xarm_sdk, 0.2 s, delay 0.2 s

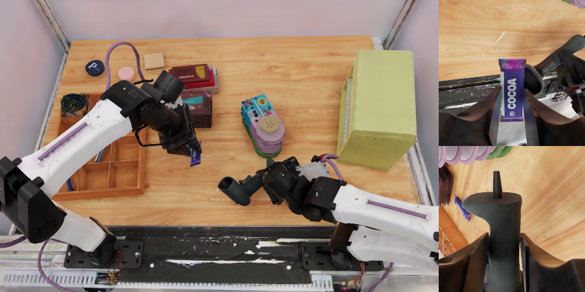R 186 -114 83, 70 16 -70, -58 -44 -68, 35. L 216 67 192, 22 -36 -91, 18 -90 40, 24. Camera -187 -27 936, 48 3 -88, 1 -100 -3
right.set_servo_cartesian([186.3, -114.0, 82.5, -135.9, -12.7, -64.7])
right.set_gripper_position(339)
left.set_servo_cartesian([216.0, 67.1, 192.0, 156.5, -7.7, 14.3])
left.set_gripper_position(233)

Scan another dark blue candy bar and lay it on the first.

right.set_servo_cartesian([186.2, -114.2, 82.3, -135.9, -12.7, -64.7])
right.set_gripper_position(0)
left.set_servo_cartesian([254.9, 75.9, 149.7, 163.9, -15.1, 10.8])
left.set_gripper_position(129)
